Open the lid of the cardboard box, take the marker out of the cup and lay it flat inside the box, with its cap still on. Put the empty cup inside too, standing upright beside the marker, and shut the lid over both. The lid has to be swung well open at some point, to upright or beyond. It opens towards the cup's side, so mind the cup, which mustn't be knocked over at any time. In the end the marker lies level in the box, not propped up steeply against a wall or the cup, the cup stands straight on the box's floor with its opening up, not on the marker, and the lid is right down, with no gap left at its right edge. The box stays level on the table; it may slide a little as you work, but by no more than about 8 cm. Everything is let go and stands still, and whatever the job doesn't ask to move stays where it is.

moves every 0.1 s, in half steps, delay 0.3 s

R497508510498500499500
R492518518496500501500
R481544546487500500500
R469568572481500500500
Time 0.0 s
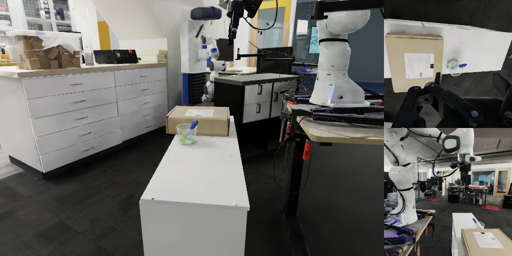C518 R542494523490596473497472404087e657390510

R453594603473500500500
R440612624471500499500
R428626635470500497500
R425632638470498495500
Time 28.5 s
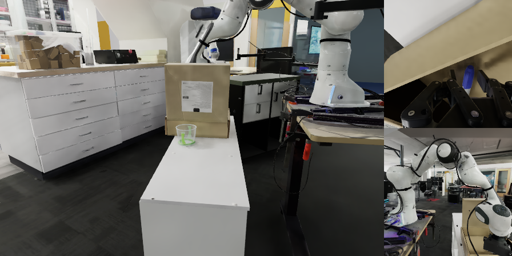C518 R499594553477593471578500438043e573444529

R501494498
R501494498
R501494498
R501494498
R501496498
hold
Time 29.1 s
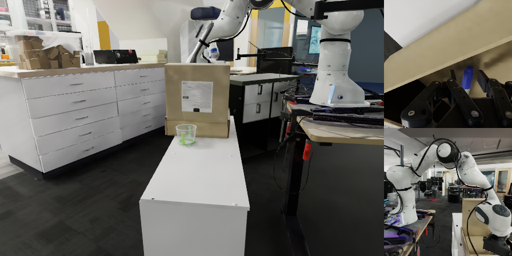C518 R499594553477593471578500438043e573444529

hold
hold
hold
hold
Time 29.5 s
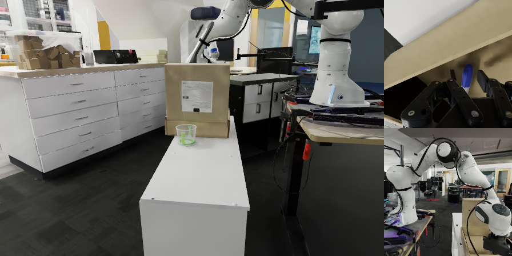C518 R499593552477593471578500438043e573443529

hold
R501490503
R501478503
R501444503
R502412501
R503366497501504496500
R507334492501506492500
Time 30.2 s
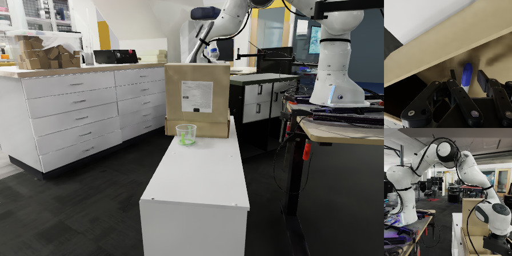C518 R499591553477593471578500438043e574440528

R512306487502510486500
R518290483504516482500
R523284480506520481500
R526284479507522479500
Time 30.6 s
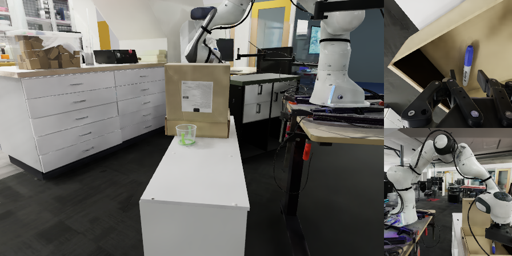C518 R496571554476593474577502436043e580428524

R526286479507524479500
R524290483509526480500
R520308469512530476500
R514326454515534473500
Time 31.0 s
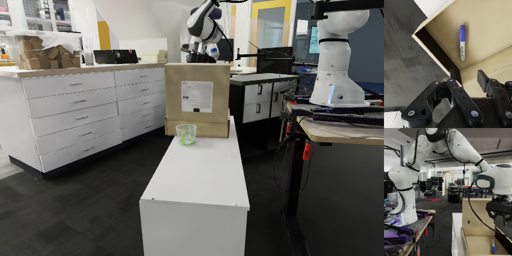C518 R495539552480596479570499429043e592411516

R502366413519544466500
R489396381525554460500
R474434351530560457500
R461460337535564455500
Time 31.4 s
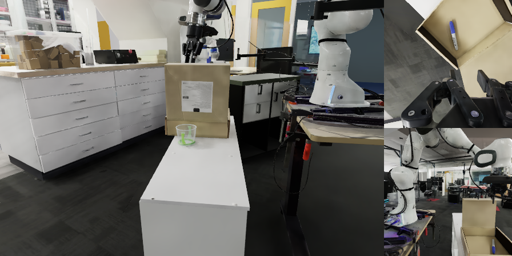C518 R497510544488598486558495419043e605401510

R449486335537562457500
R436508339538560460500
R427530347537554461500
R421544351537552461500
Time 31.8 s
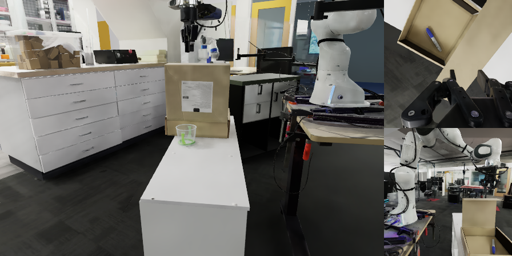C518 R496500515507600495532494405043e605401502

R425572378536544467500
R431596399529538474500
R445636441523530480500
R461662477517524486500
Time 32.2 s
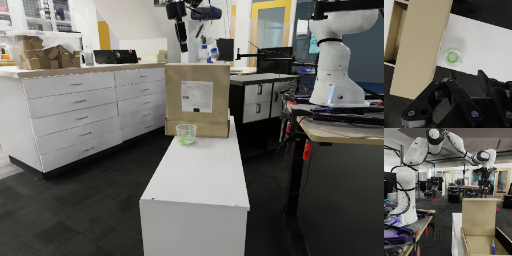C518 R490505486527596505506504400043e590415490

R474680502514518490500
R479686512511516493500
R481688515510514495500
R483690514508514496500
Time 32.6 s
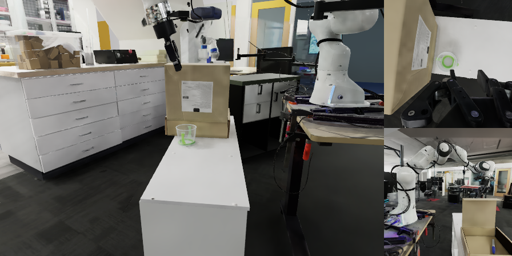C518 R487524479535593509498510401043e579429484

R484678512507512498500
R482668509507512498500
R481630509504510499500
R477598505504510501500
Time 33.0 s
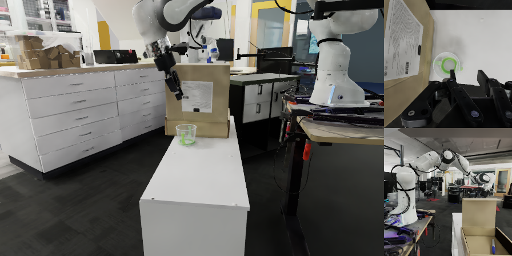C518 R489551481538592510494513401043e574441483

R476558503502508501500
R476530503501508503500
R479516502501506503500
R482512503502506501500
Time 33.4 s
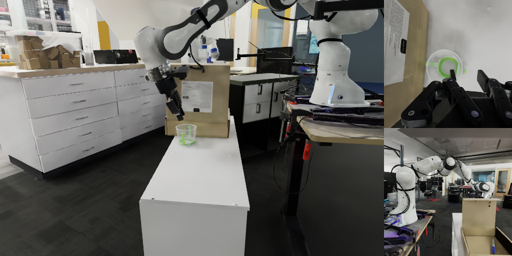C518 R489567482540591511492515401043e570451483

R485514501502506501500
R487516502502506501500
R488514505
R491508503
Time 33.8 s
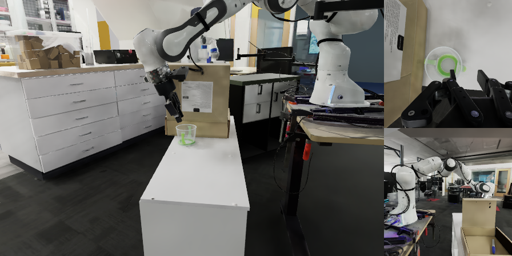C518 R488568481539592510491515401043e569453483

R491502501
R496496499
R498492499
R502494501
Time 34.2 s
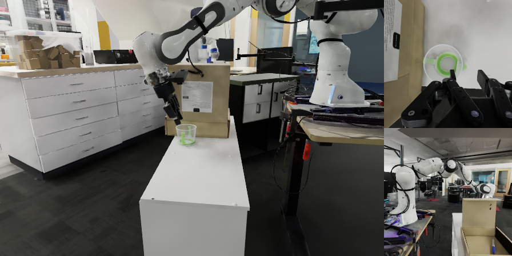C518 R486570482539592509489515402043e569455484

R503496503
R503498505
R505498506
R503498503
